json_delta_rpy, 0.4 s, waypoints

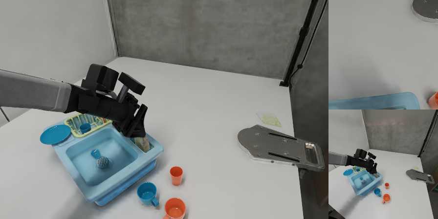R 583 -94 153, 66 -38 -65, -50 -87 0, 46. Camera 192 -371 565, 74 35 -58, 40 -92 -4

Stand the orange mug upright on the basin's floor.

{"arm": {"position": {"x": -39.0, "y": -4.8, "z": 42.8}, "rotation": {"roll": 2.1, "pitch": 1.5, "yaw": -3.9}, "grip": 1.00}}
